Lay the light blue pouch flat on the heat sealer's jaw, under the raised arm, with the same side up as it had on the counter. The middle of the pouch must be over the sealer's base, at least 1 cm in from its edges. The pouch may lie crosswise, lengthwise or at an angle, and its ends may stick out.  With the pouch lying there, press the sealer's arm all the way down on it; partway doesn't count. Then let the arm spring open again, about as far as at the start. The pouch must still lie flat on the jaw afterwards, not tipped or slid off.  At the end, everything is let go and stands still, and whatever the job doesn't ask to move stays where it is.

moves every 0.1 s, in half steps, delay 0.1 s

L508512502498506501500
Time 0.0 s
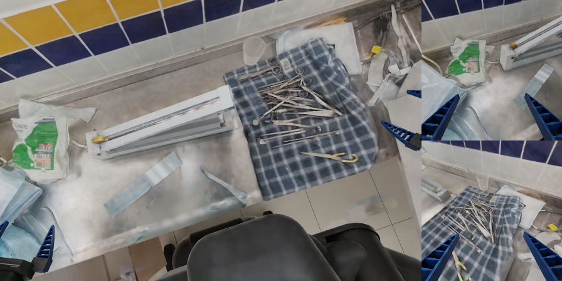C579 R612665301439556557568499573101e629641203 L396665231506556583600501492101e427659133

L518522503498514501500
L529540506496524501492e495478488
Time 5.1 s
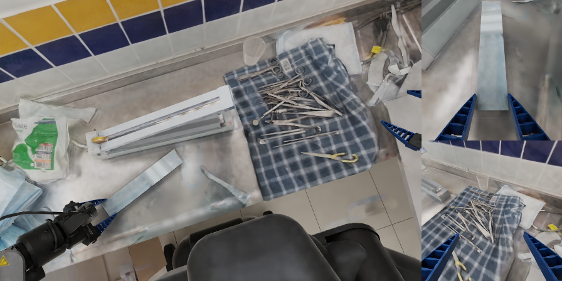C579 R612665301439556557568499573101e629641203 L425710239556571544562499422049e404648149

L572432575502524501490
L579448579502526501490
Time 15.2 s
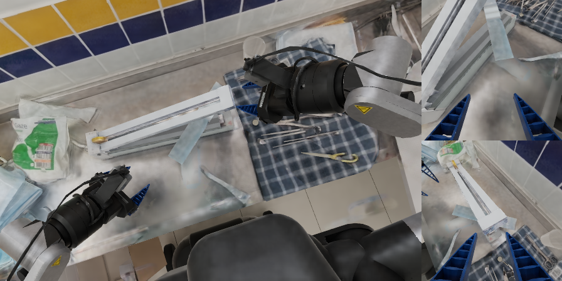C579 R521651302437576519529500596060e617598252 L450688259546571554576500435067e394635162

R540476497501500504510
R519484499
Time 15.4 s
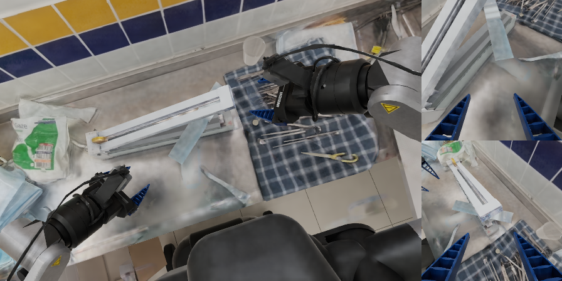C579 R525649301437575518528501596070e620600249 L450688259546571554576500435067e394635162

R505488504
R498492501
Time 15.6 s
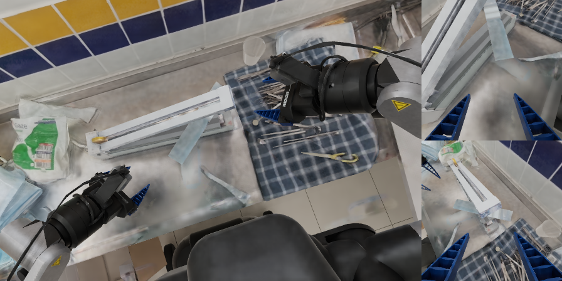C579 R526649301436575518529501596070e621601248 L450688259546571554576500435067e394635162

R498492501
R498492501
R498494501
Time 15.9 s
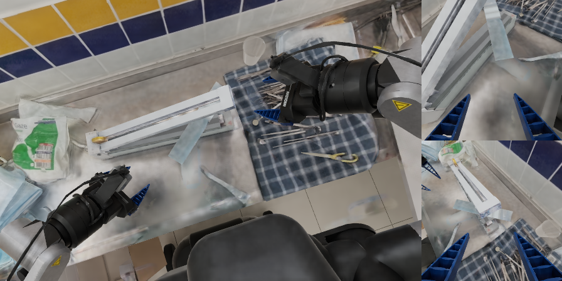C579 R526648301436575519529501596070e621601248 L450688259546571554576500435067e394635162

R498496501
hold
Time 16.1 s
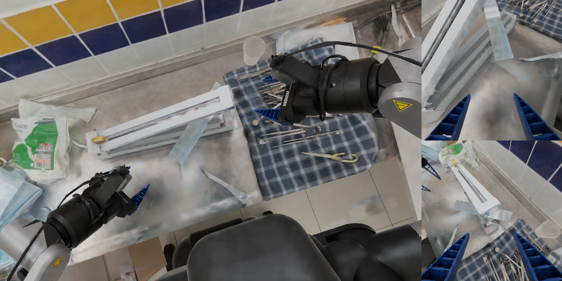C579 R526648302436574519529500596070e621601248 L450688259546571554576500435067e394635162

hold
hold
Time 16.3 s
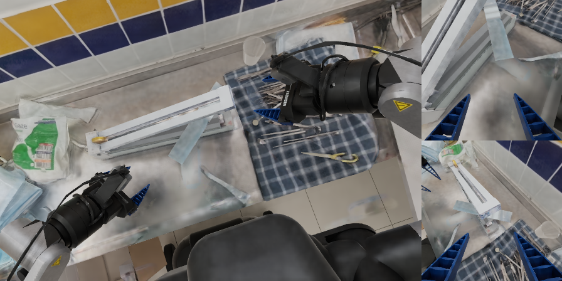C579 R526648302436574519529500596070e621601248 L450688259546571554576500435067e394635162

hold
hold
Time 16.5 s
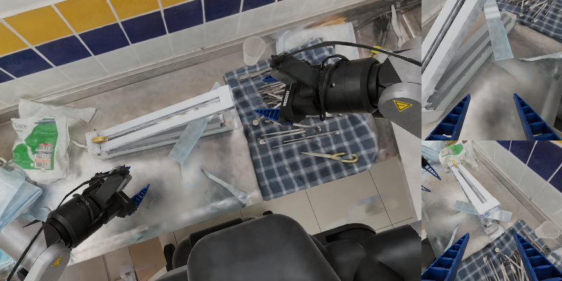C579 R526648302436574519529500596070e621601248 L450688259546571554576500435067e394635162

hold
hold
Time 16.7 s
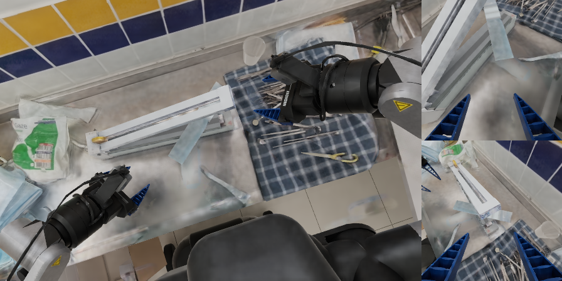C579 R526648302436574519529500596070e621601248 L450688259546571554576500435067e394635162

hold
hold
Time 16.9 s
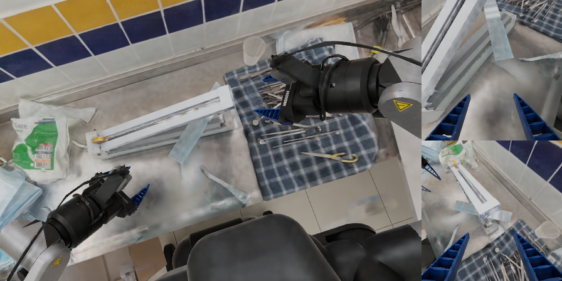C579 R526648302436574519529500596070e621601248 L450688259546571554576500435067e394635162

hold
hold
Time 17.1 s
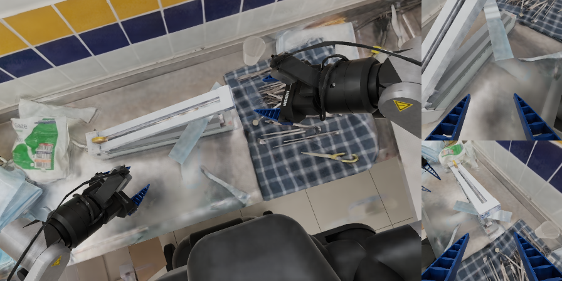C579 R526648302436574519529500596070e621601248 L450688259546571554576500435067e394635162

hold
hold
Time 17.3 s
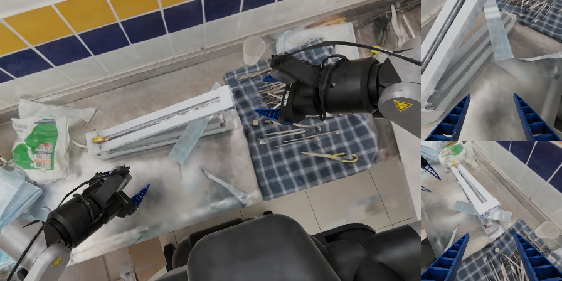C579 R526648302436574519529500596070e621601248 L450688259546571554576500435067e394635162

done
